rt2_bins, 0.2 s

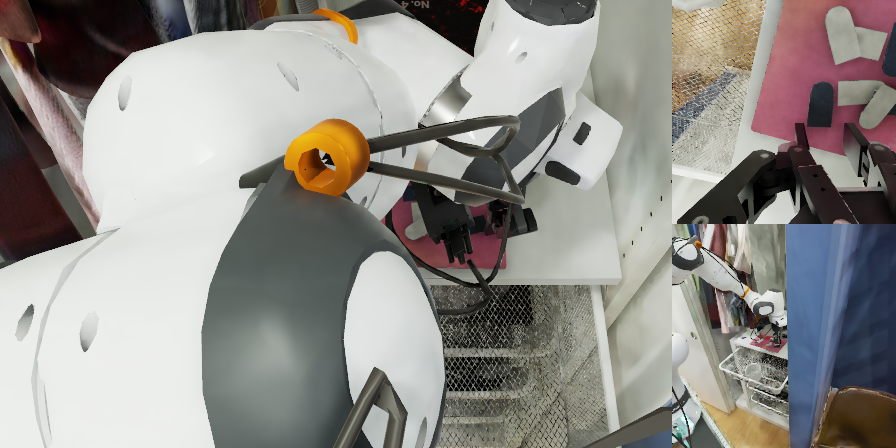R 597 55 30, 2 -2 -100, 84 54 0, 32. Camera 149 61 869, 41 15 -90, 31 -95 -2

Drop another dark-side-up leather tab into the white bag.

0 128 128 124 128 128 128 162
